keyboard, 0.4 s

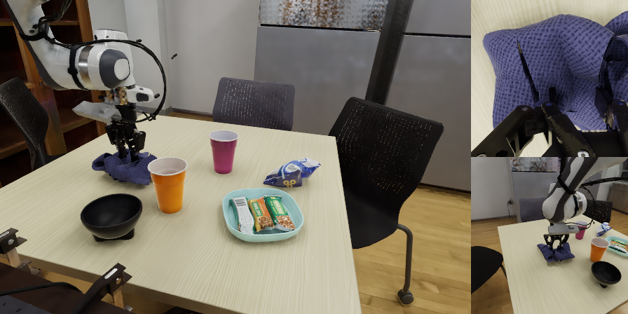R -302 381 768, 1 100 0, -88 1 48, 45. Camera 435, 2 43 90, 100 -4 0

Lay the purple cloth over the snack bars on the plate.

> r6 x44
